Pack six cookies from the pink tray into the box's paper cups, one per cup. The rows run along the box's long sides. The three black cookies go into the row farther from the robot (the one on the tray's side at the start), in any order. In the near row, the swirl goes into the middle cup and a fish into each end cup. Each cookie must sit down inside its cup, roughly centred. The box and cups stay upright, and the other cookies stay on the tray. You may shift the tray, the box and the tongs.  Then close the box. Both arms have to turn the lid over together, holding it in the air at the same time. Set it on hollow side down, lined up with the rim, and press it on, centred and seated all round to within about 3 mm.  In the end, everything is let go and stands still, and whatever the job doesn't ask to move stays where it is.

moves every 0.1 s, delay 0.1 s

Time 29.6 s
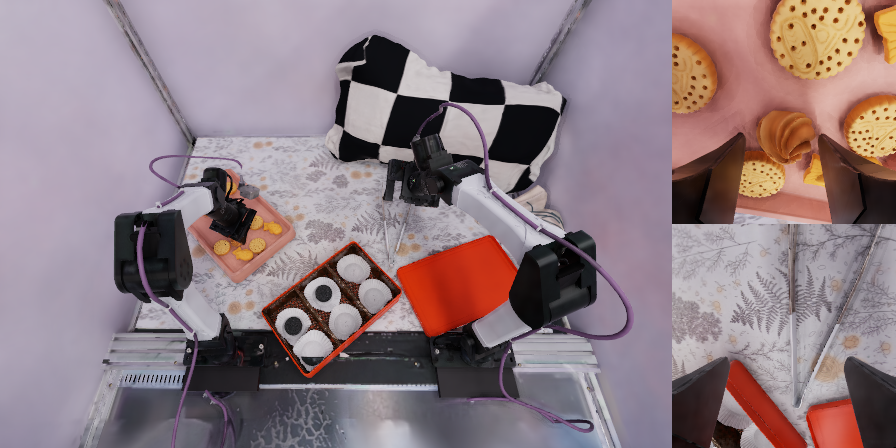C559 R541675373479580556597525500089 L423707361511597523590501456053

hold
hold
hold
L499500499500499500480
L499500499500499500480
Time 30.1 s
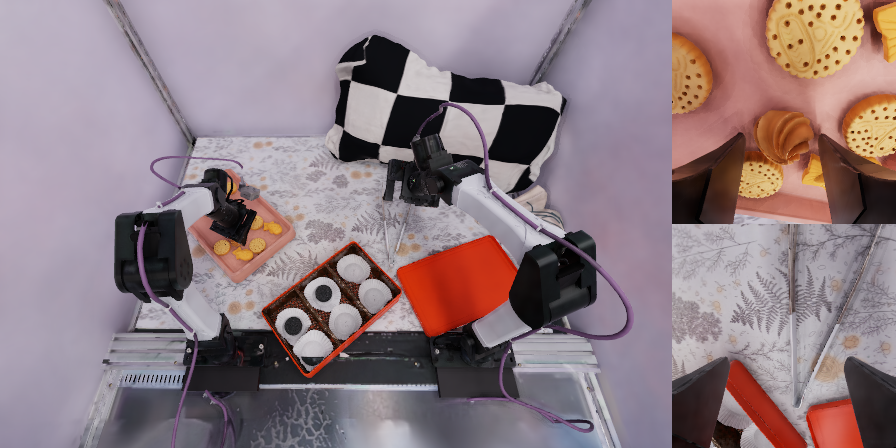C559 R541675373479580556597525500089 L424707361511597523590500456050

L499500499500500500485
L499500500500500500491
L499500500500500500491
L499500500500500500491
L499493494498500500490
L499486487496500500490
L505467479496501499490
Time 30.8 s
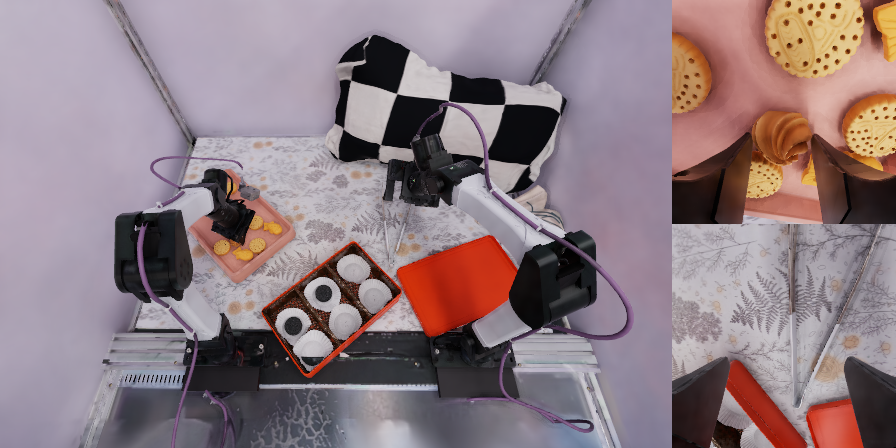C559 R541675373479580556597525500089 L424707361511597523590500456042

L512448473496503498490
L531441468499507497490
L549443466502510495490
L564462459501512494490
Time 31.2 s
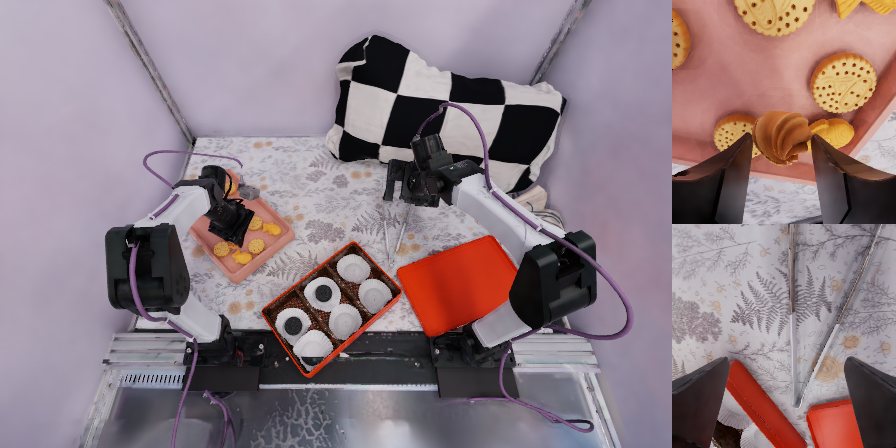C559 R541675373479580556597525500089 L428697354512597520588499453042

L570480452499512493490
L570494445496510493490
L569499443494509493490
L569497446494509493490
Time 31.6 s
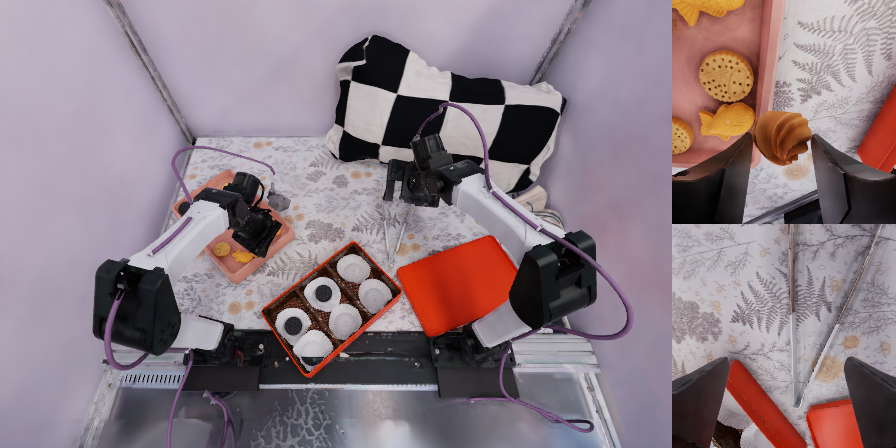C559 R541675373479580556597525500089 L449691341519596519578496438042

L569496449495508493490
L569496449495508493490
L568496449495508493490
L570496452495509493490
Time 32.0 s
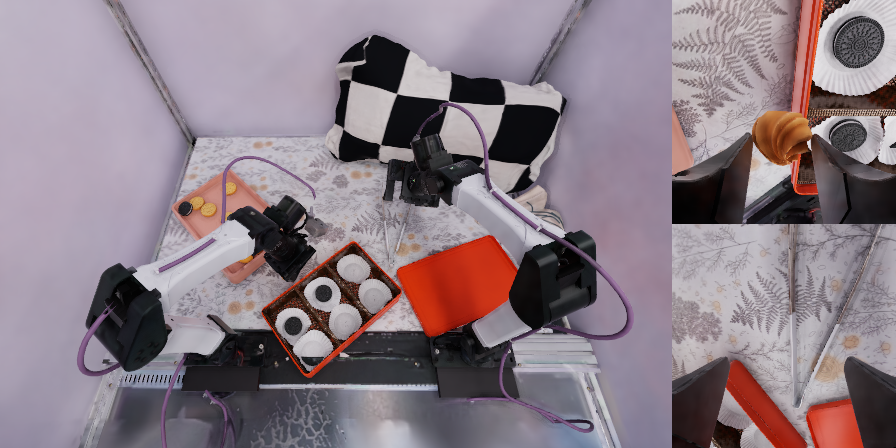C559 R541675373479580556597525500089 L471691324525596510567490426042

L571496454495509494490
L574499457495510494490
L577499460496510493490
L564500469497508493490
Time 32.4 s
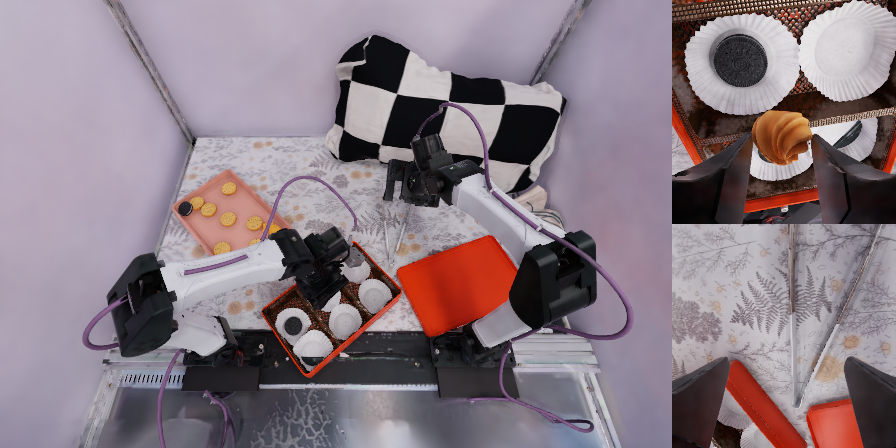C559 R541675373479580556597525500089 L490693308526596500555485418042

L550501477497506494490
L532496489498503494490
L521492497499501494490
L516489501500500494490
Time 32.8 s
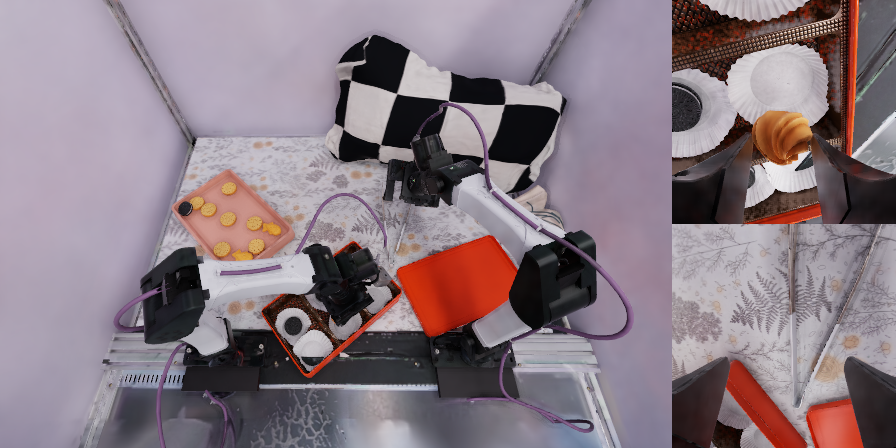C559 R541675373479580556597525500089 L501697300527596495548483414042

L514489500500500494490
L514489500500500495490
L513489500500500495490
L512490500500501495490
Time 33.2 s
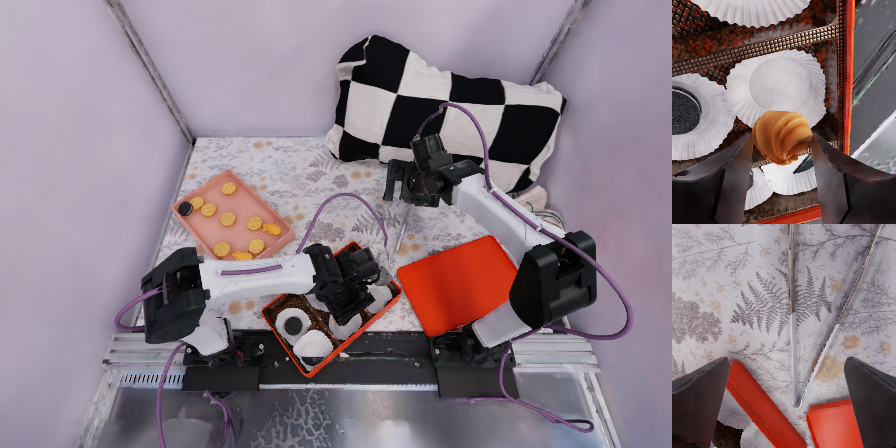C559 R541675373479580556597525500089 L502696300528596496549482415042

L507494499499501497490
L503497499
hold
hold
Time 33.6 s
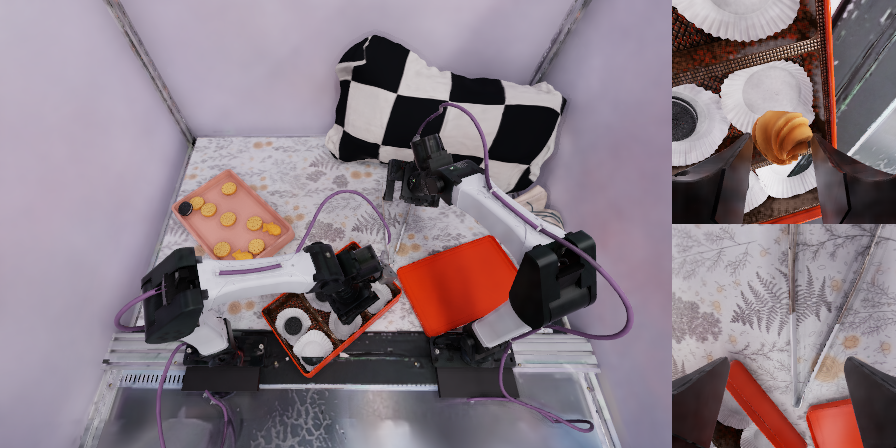C559 R541675373479580556597525500089 L505694300532595495548480414042

hold
L497502500
L497502500
L497502500
L497501500
L497501500
L497502500
L497501500
L498501500
L498501500
L498501500
hold
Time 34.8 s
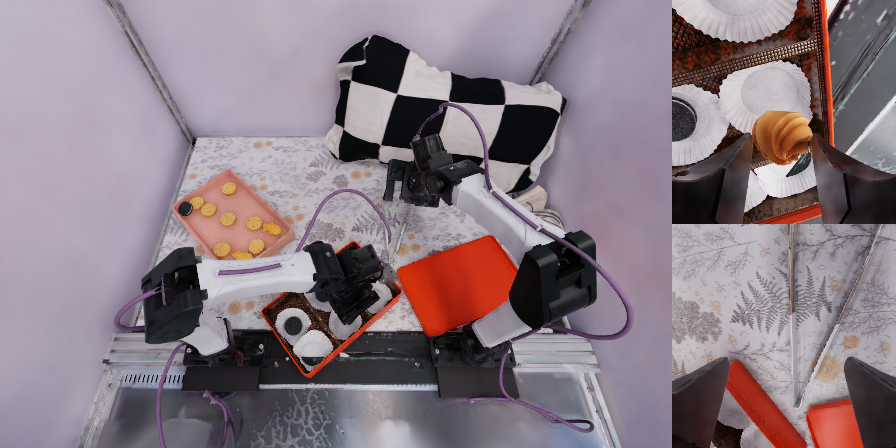C559 R541675373479580556597525500089 L505694300532595495548479414042

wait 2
L502506501501500499490
L504510502501500498490
L505520502
L504529502
L503533501
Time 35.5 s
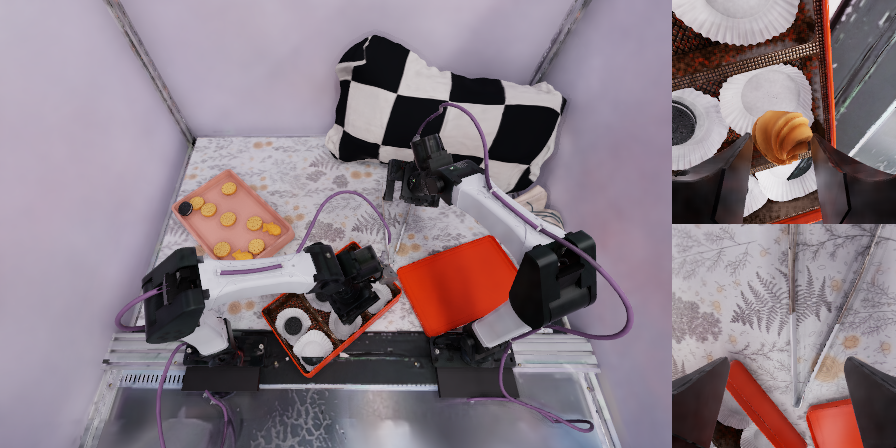C559 R541675373479580556597525500089 L505696300532595495547479414042

L504531502
L505525502501500497490
L506522502502500497490
L504518501
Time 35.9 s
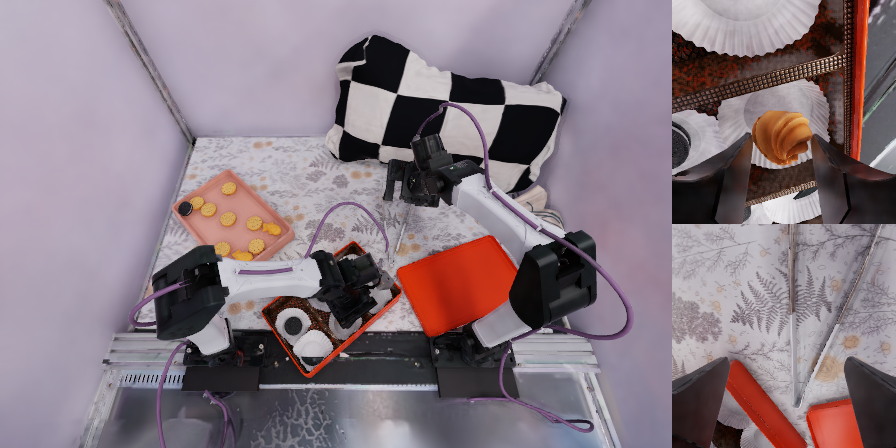C559 R541675373479580556597525500089 L504705300530595494548480415042

L502515501501500499490
L502510500
L502507500
L502505500
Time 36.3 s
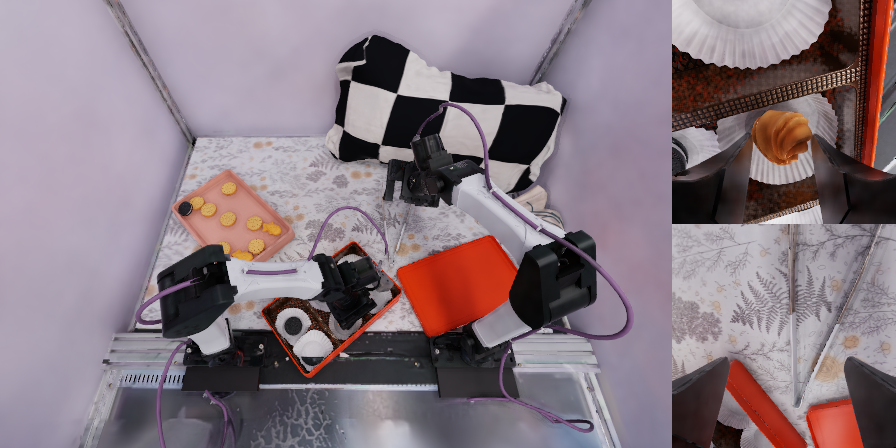C559 R541675373479580556597525500089 L504708300531595494548480414042

L501505500
L501505500
L500505500
L500503500
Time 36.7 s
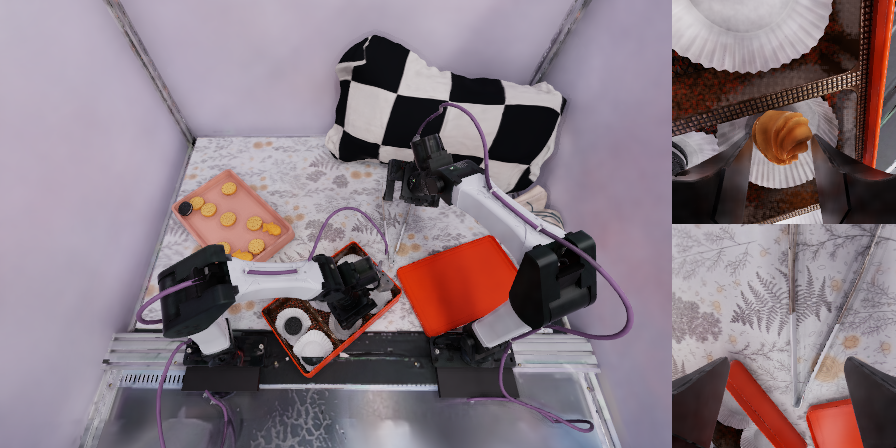C559 R541675373479580556597525500089 L505709300531595495547479414042

hold
hold
hold
hold
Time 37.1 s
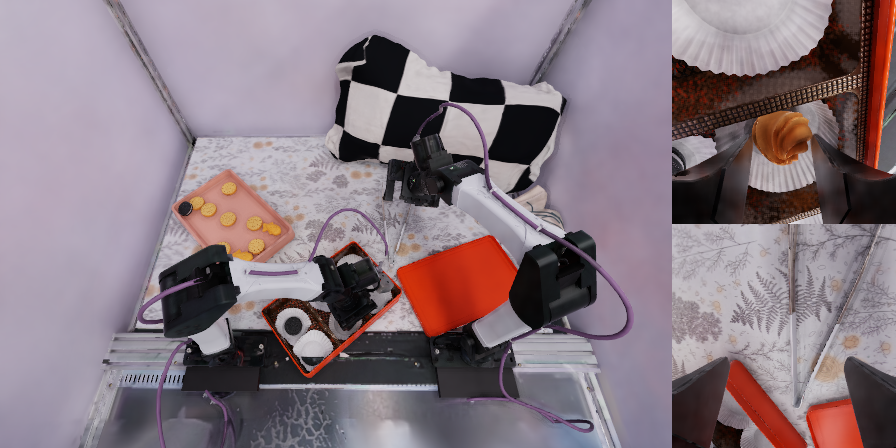C559 R541675373479580556597525500089 L505709300532595495547479414042

hold
L499500501500500500514
L499500500500500500509
L499500500500500500507
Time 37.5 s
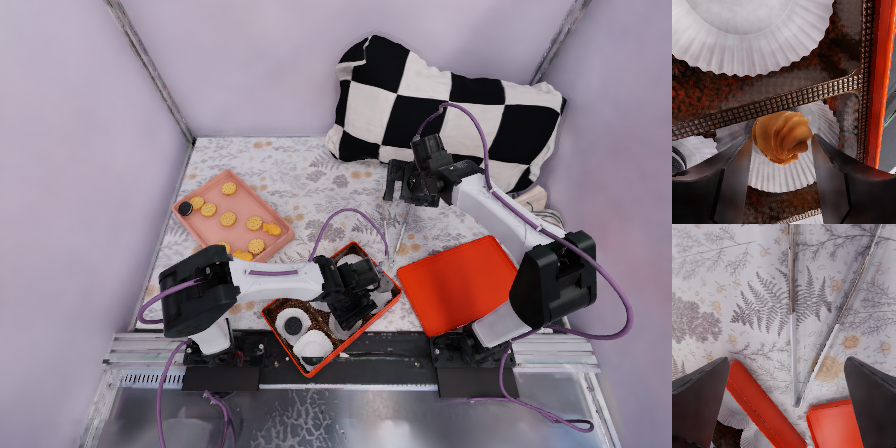C559 R541675373479580556597525500089 L505709300532595495547480414047

hold
hold
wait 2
L495490498499499503500
L490480497498497505500
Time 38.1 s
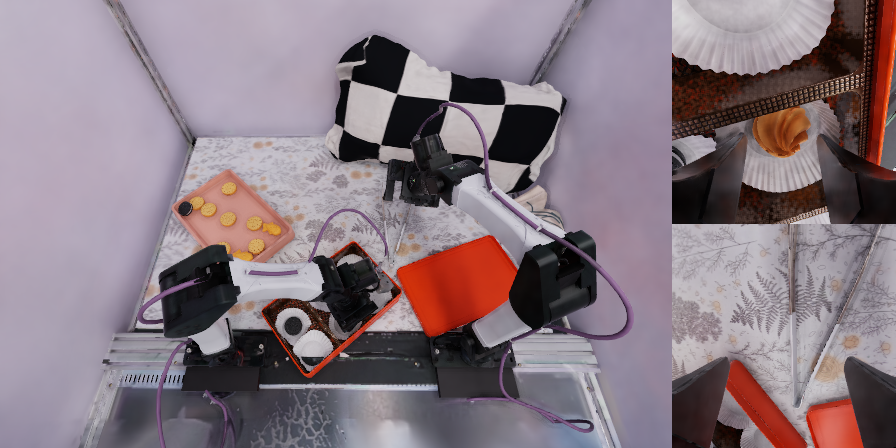C559 R541675373479580556597525500089 L505709300531595495547480414051

L490458497498490506500
L495435500499482505500
L495433509501470502500
L486444514501461502500
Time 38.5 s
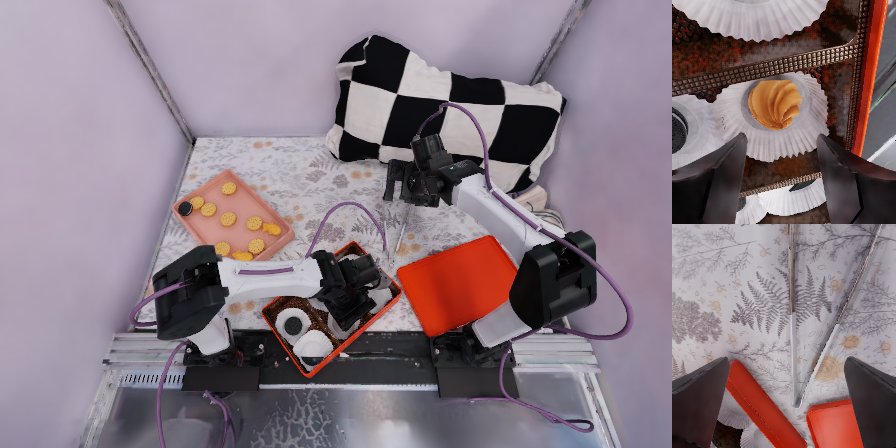C559 R541675373479580556597525500089 L504697300529596497557480420051

L464470520499455506500
L452485527497452509500
L446493532497451509500
L442498531497451509500
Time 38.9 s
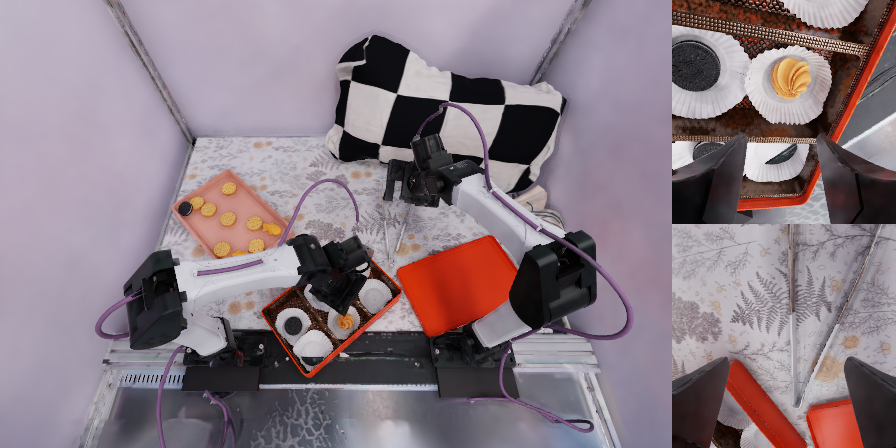C559 R541675373479580556597525500089 L497690306526596506582482445051

L442498528497452509500
L443498528498452508500
L443497528498452508500
L443498528499452508500
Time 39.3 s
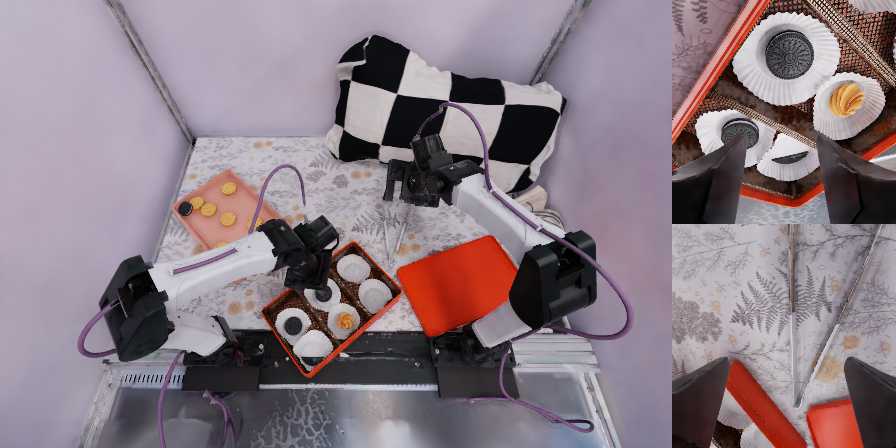C559 R541675373479580556597525500089 L481690316515598513598487488051

L442498527499452508500
L443499526499453507500
L442499526499453507500
L442499525499453507500
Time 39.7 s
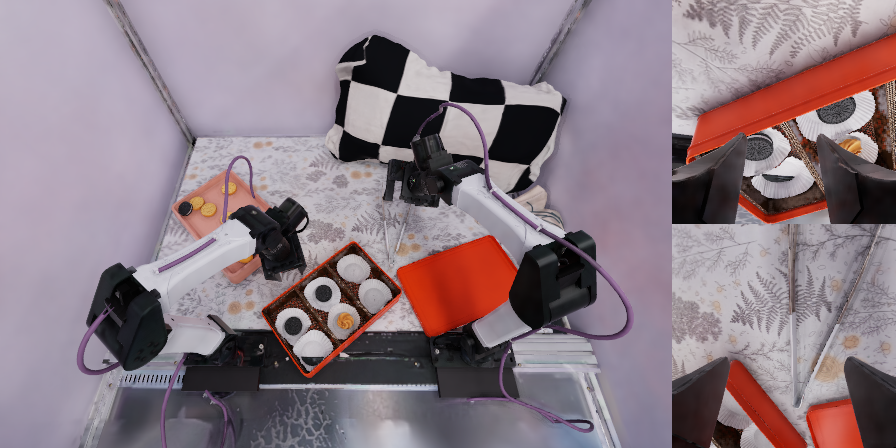C559 R541675373479580556597525500089 L466690327503598517594491534051

L443499525499452508500
L443498525499452508500
L444500526499452508500
L445500529500452507500
